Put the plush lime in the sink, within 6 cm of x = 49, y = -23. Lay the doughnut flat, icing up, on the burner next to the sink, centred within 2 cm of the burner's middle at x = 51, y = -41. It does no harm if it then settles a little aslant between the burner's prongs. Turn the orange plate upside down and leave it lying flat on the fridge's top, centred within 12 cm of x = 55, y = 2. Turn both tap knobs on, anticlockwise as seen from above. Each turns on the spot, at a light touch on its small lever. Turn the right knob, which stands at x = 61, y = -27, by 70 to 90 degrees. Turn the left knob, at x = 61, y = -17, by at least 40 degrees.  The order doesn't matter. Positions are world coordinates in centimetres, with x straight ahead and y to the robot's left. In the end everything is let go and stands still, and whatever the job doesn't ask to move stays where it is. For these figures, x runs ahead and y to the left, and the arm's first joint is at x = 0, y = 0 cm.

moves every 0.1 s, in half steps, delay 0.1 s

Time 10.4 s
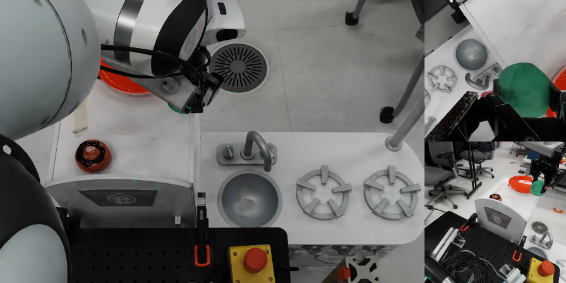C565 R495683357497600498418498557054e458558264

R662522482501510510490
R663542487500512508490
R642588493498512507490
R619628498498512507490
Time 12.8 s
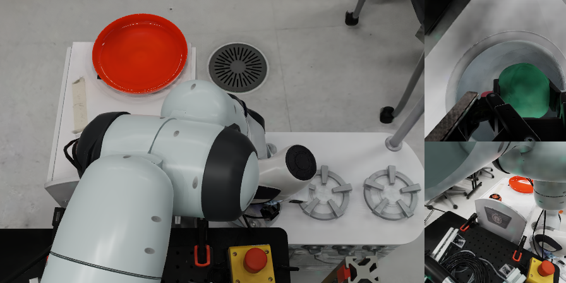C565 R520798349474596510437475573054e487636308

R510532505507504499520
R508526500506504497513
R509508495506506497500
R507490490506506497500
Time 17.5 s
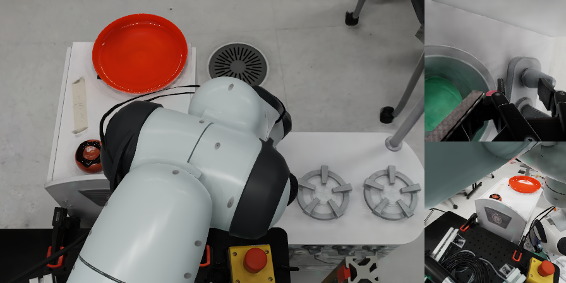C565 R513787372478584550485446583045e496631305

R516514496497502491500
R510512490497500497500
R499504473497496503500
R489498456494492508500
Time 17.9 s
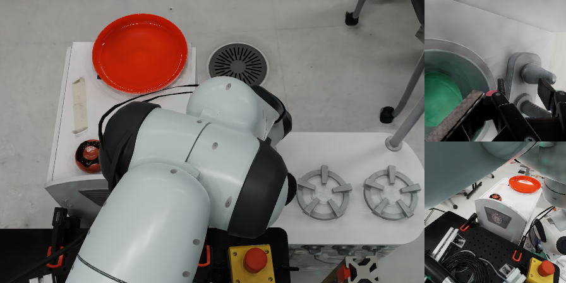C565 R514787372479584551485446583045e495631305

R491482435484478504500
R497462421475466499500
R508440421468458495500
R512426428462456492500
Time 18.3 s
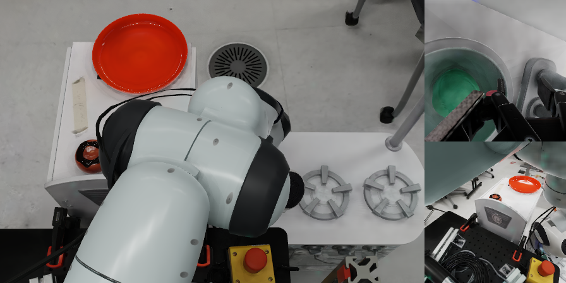C565 R515786363474588539472454584045e494627305

R515418434461454487500
R516418438458454485500
R520408443461454482500
R526400446462454480500
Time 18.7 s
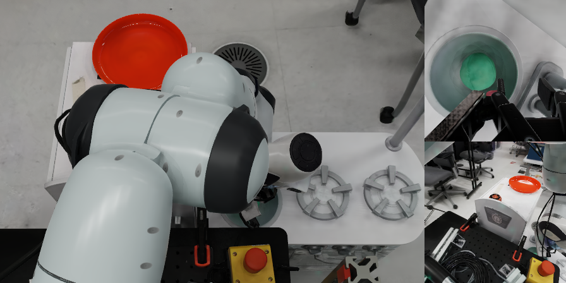C565 R519776357475595516447472580045e486617307

R530374461472456482500
R530352477482458484500
R527334491492462486500
R521324496498464489500
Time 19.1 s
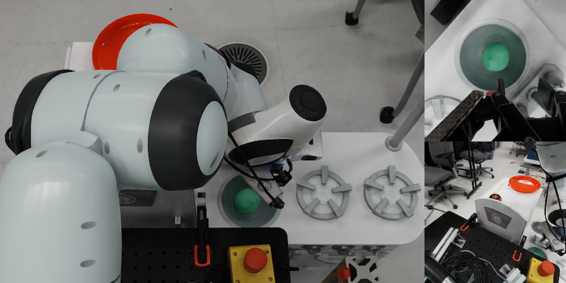C565 R526757356484599502427487567045e476605305

R511322500498464489500
R503322503499462487500
R496326507499462487500
R490328510498462486500
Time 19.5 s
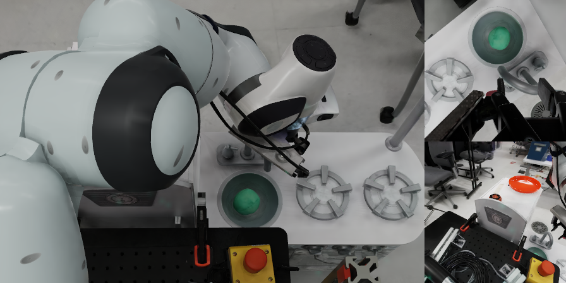C565 R529735360491600501417492555045e471591300

R490348507499466487500
R491366505498472489500
R493402498497480491500
R496432493496486493500
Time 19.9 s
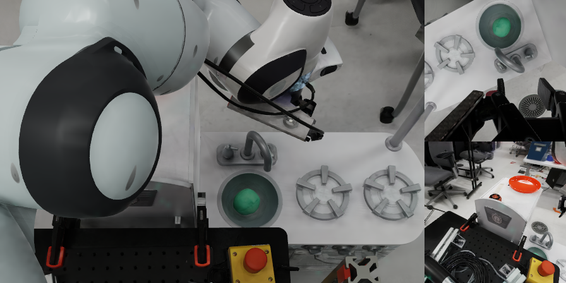C565 R528710365498600501408498539045e465579292

R498462489496492496500
R500482486496496496500
R500492486
R502494487
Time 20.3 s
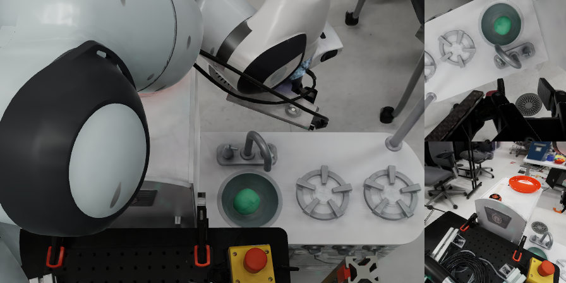C565 R528706364499600501407499537045e464575289

R502492490
R502492493
R502492496
R500494497
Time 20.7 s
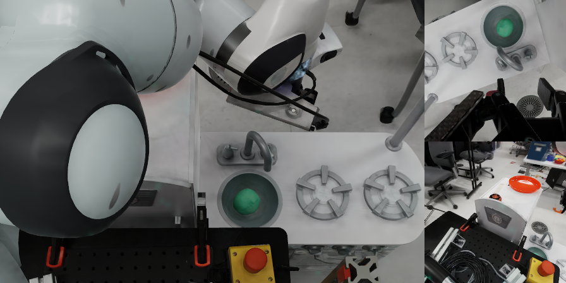C565 R528706363500600499407500536045e464575288

R499496499
hold
hold
hold
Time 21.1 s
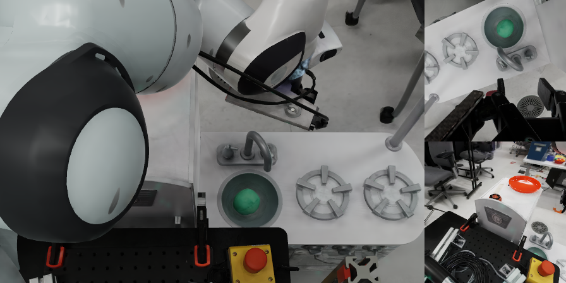C565 R528705363500600499407500536045e464574287

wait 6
R496486501500498500500
R489468500
R468424495500492500500
R448386488500488503500
R409368476500486506500
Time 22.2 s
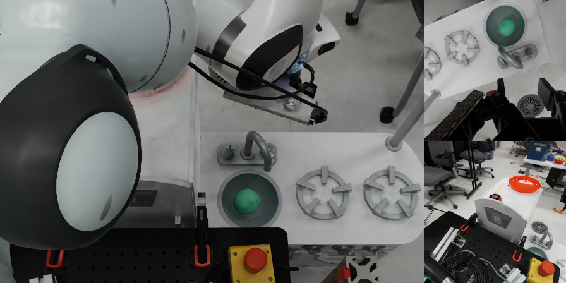C565 R526698364503600499406503533045e462570282

R379366462500486508500
R349400447500488508511
R328434437500488508511
R318474429500492508517
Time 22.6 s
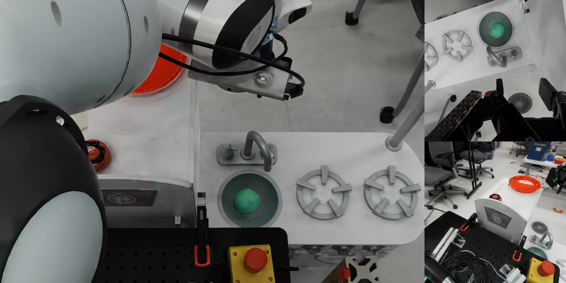C565 R508682361504600499404504526056e461560267

R318496429500494508508
R325506434501494507515
R329510438503496506508
R332508444505496506514
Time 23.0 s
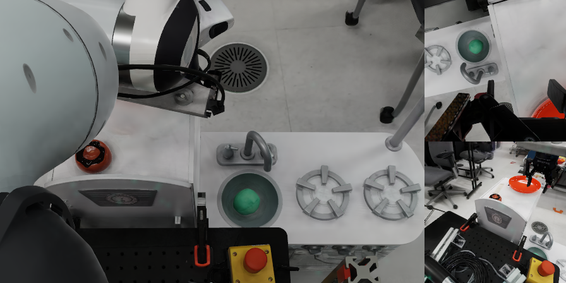C565 R481683351502600497403503522073e464554253

R332508447505496506508
R350504451504496504512
R370504458503498503506
R408500472503500503506
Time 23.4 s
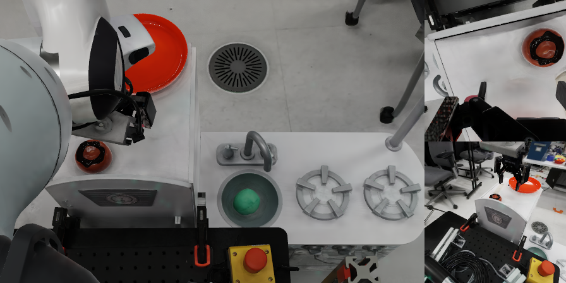C565 R458685344501600498402501520085e466552247

R440500483
R473496495
R493496501
R501494504
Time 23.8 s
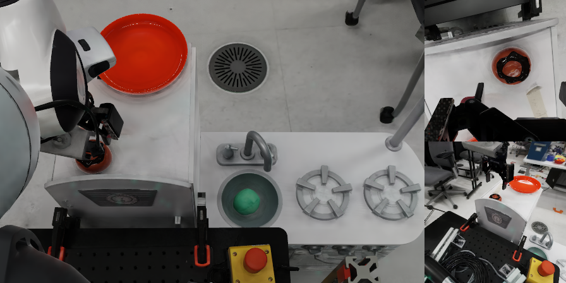C565 R447685340500600499402501519088e466552246

R504494504
R504494504
R504494504
R504496504
R504496504
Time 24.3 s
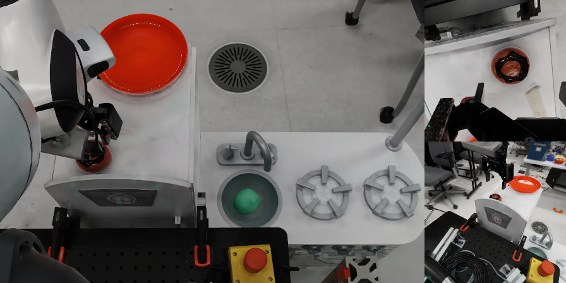C565 R447685340500600499402500520088e467552245

R506498503
R506500503
R506500503
R504500502
hold
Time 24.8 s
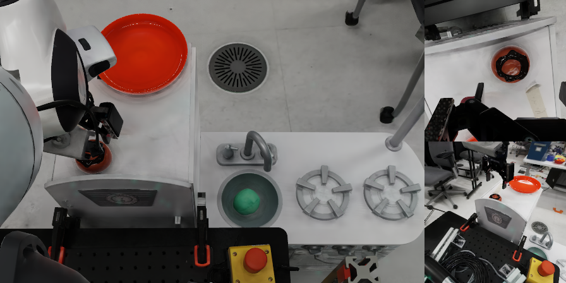C565 R447685340500600499402500520088e467552245

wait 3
R500512500
R501524499
R503556494
R503584492
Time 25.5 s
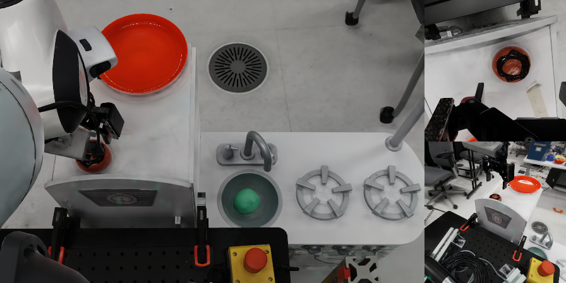C565 R448686340500600500402500520088e466552246

R503592489
R502588490
R500568494
R494548497
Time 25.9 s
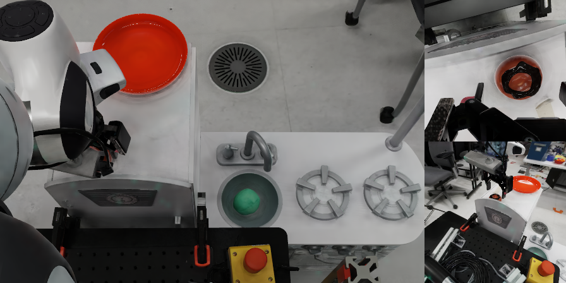C565 R449697338500600500402500521088e460553251

R492530500
R490520501
R490514501499498501460
R490512501499498501460
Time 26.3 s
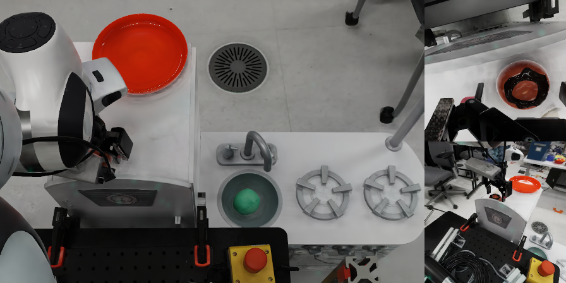C565 R449700338501600500402501521085e457554254

R490512501499498501460
R490512501499498501460
R493510501500498500460
R496510501500498500460
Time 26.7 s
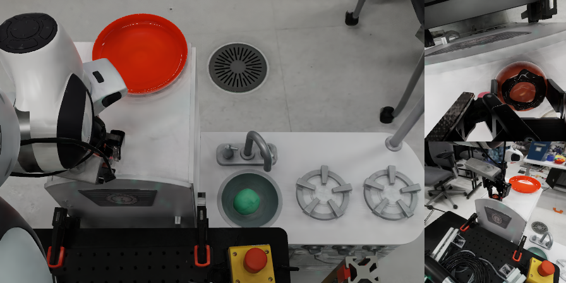C565 R448700338499600500402499520060e456554254

R500494503500498497460
R504478504500500497460
R512436510
R521396516
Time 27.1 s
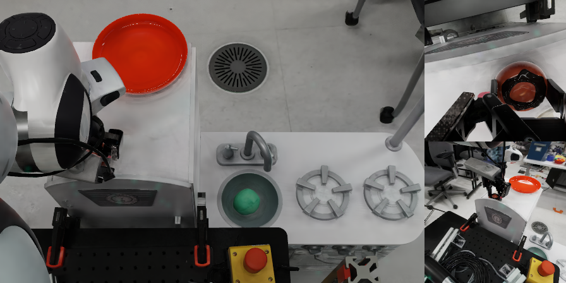C565 R448699339500600500402500518060e458554253

R521386511
R518390502497504503490
R516422493497504503490
R516452488
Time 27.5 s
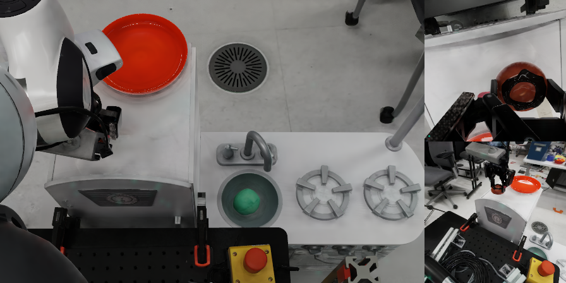C565 R449686342500600501402500518060e464552248

R517472486
R520482486496504498490
R520484486496504498490
R519484488497504497490
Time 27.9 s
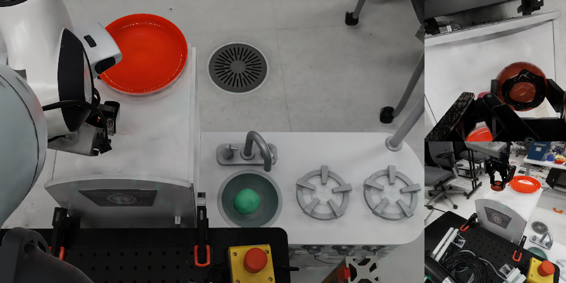C565 R449685342499600500402499518060e467552245

R516484491
R510486493
R504490496
R500498497
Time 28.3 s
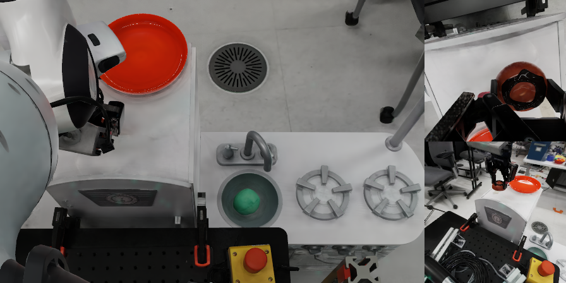C565 R451683341500600500402500519060e469552244

hold
R499506499
R499506499
R499504499
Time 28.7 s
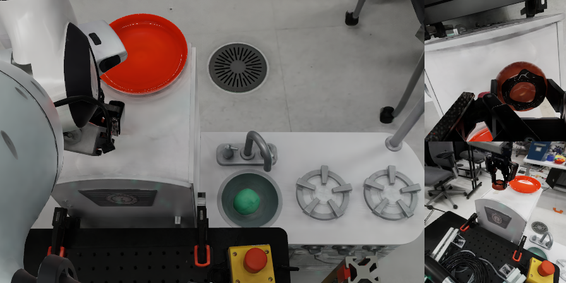C565 R451682341500600500402500520060e470552243

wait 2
R497502503
R497502503
R497502503
R514502506
R534502510
R580502518
R621500526
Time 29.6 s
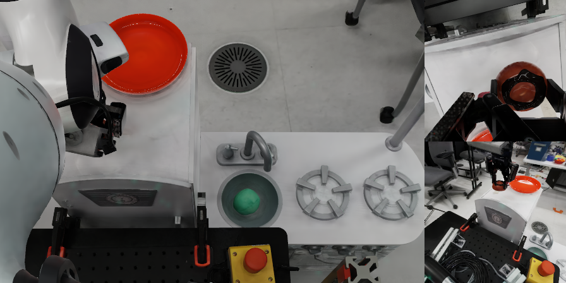C565 R454683340500600499402500521060e471552243

R656498535
R673498541
R677498545
R673498546
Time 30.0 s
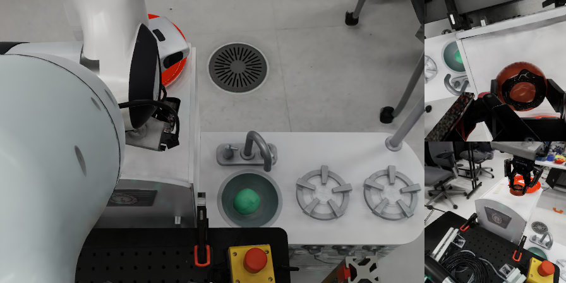C565 R478682344499600500402499521060e472552245

R674504548
R674508548497494497490
R675522547496494496490
R675534544496494496490
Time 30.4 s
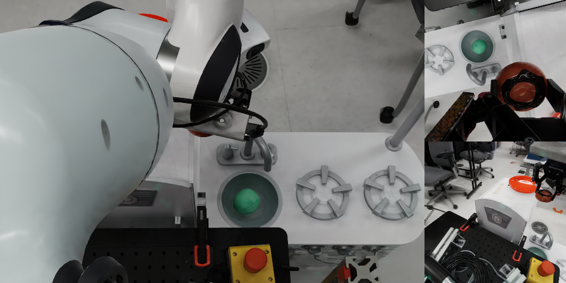C565 R503683348498600502402497521060e468554254

R674554539495494494490
R669570536495494494490
R660590533494494497490
R653602532496494498490
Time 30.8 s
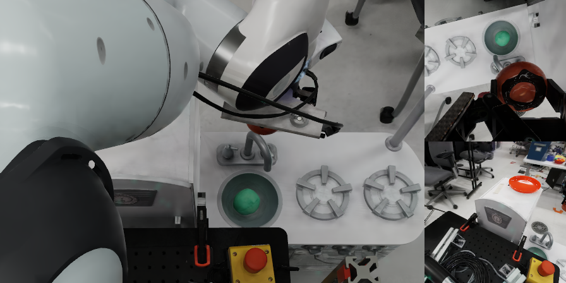C565 R529690351500600501402500521060e465562271

R645616531496496501490
R641624530
R629636532
R621644532
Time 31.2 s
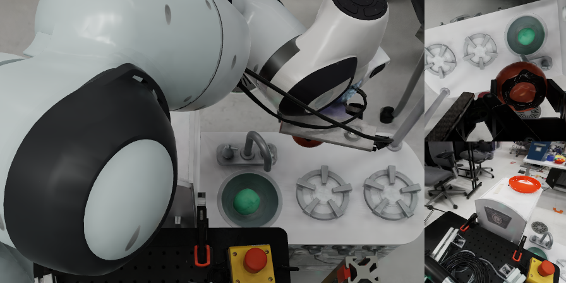C565 R547704351501600499402501522060e471574286

R604656534501498501490
R594666535
R577676535504500499490
R565682535504500499490
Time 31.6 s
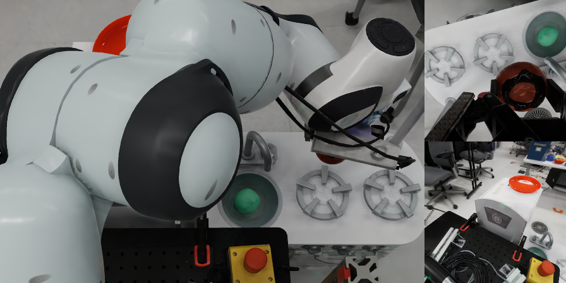C565 R562728352499600497403500523060e483594299

R550686533506502497490
R541688532506502497490
R534688531506502497490
R530690529506504497490
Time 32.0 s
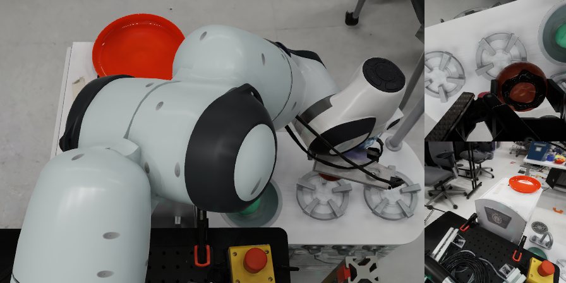C565 R566754353499600496403500525060e491614304

R529682531507506496490
R527676529509506497490
R525642529509504497490
R522612529509502497490
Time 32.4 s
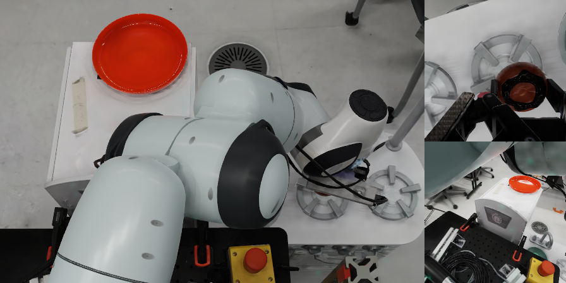C565 R567776353499600496404500527060e496632305

R519574529509502497490
R516548529509502497490
R513528526509500497490
R512518522507500499490
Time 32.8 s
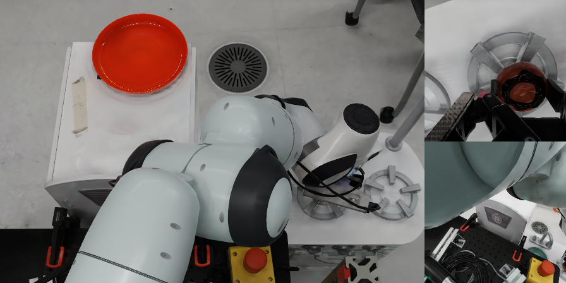C565 R568787354499600496404500528060e498644303

R509514516507500499518e517518489
R508514512506502500518e519514488
R508514509504500499518
R511510506504500499512
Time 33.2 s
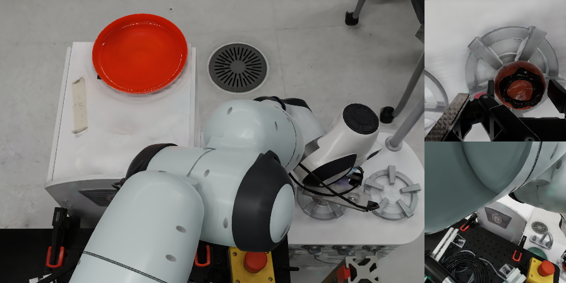C565 R568788355499600498404500528075e499645302

R510492507
R508474506
R487450515501510507500
R465428519500522514500
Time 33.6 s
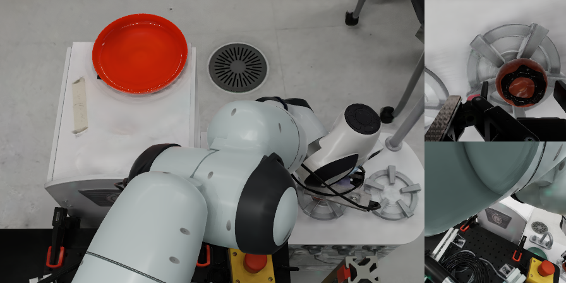C565 R569786357500600499404500529079e500644302

R436438525498536527490
R411456528495544535490
R397480531493550539488
R394498531492552541495
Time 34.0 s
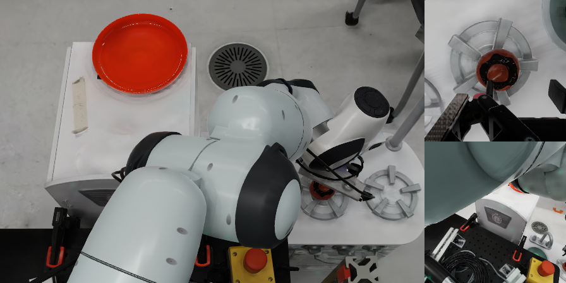C565 R562779361488599498411490545068e500639302

R404514530492548538492
R414524528492544535500
R438528522495532527500
R457530518497524520500
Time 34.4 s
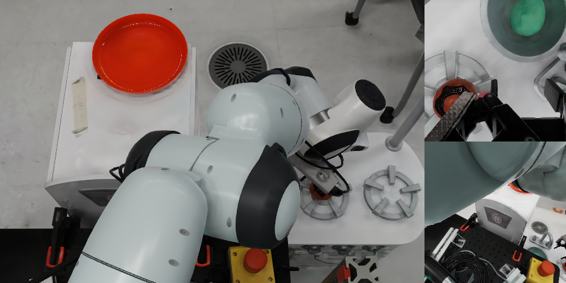C565 R547779364471596496427480565059e500640302

R475522515500514514500
R485516514501510510500
R493510513503506509500
R494508511504504507500
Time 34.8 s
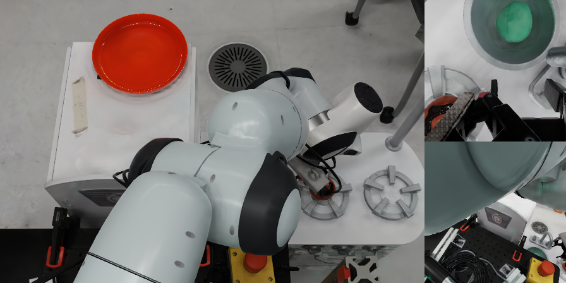C565 R544782365467594496432479571059e501643302

R494506511504502507500
R493506510504502507500
R496508507504502504500
R498506504
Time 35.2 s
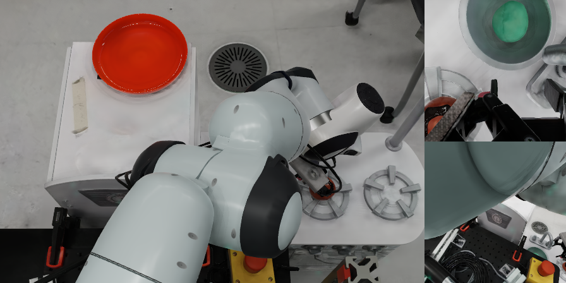C565 R543782366465593497434477572059e501645301

R500504503
hold
hold
hold
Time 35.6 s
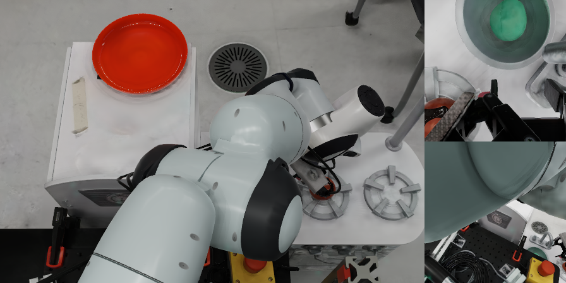C565 R543783366464593499435476572059e501646301

hold
hold
hold
hold
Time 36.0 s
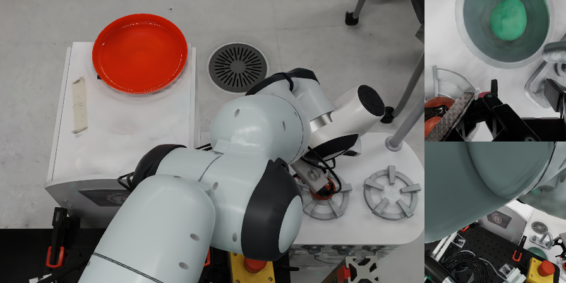C565 R543783366464593499434475571059e501646301

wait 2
R494500500
R490502501
R480506508
R468510513
R464518514
R466526516
R481532512500498494500
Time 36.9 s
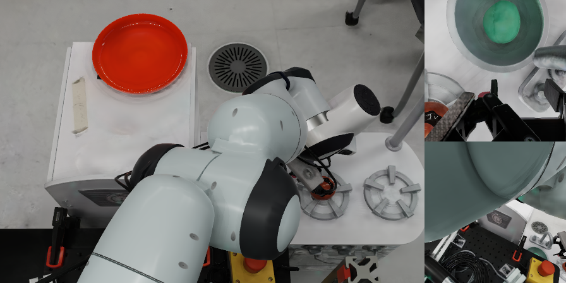C565 R540784368462593499434474571059e501646301

R497534511502496490500
R517528515508490485500
R531520515511484479500
R536514518513478476500
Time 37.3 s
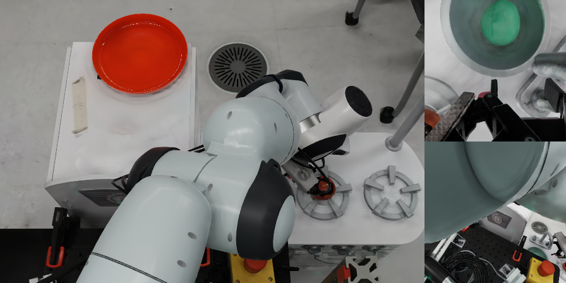C565 R539787369465594500431474567059e499649301

R536510518514474474500e496494504
R533508521514472474500e494492505
R529506522512468472500
R525502521511470476500
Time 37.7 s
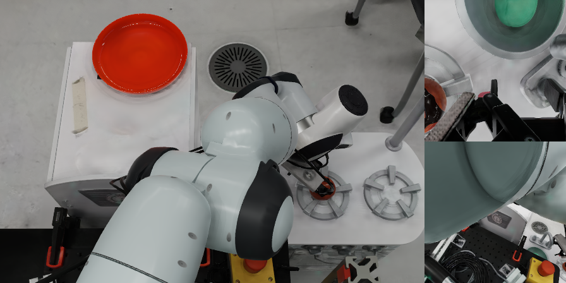C565 R543788372474597503420477556059e499649301

R522500518509472478500
R515500513508478482500
R511500509506482483500
R508498500503488486500
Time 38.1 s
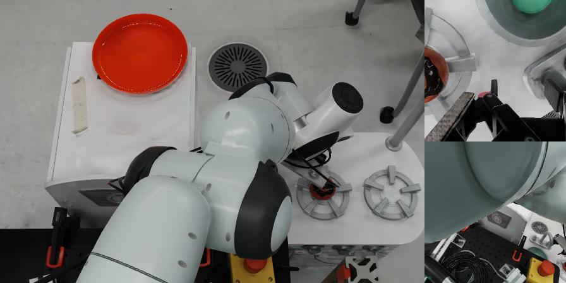C565 R546788374480598505413479545059e499649302

R509496492500492489500
R529456473498490489500
R549416456495488489500
R544364450493486487516
